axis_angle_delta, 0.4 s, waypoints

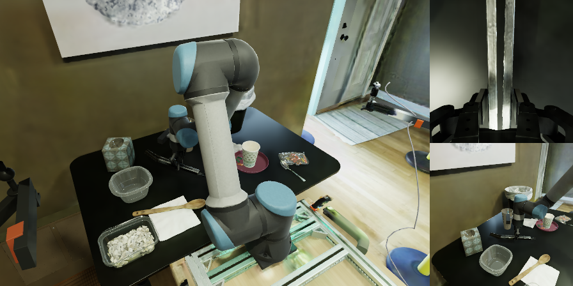R 544 97 65, 6 4 -100, 64 -77 0, 27. Camera -355 387 852, 72 -39 -58, -47 -88 1

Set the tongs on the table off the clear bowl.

position: 0.0 0.0 -2.2; rotation: -0.33 -0.70 -0.63 0.1; gripper: 0.0
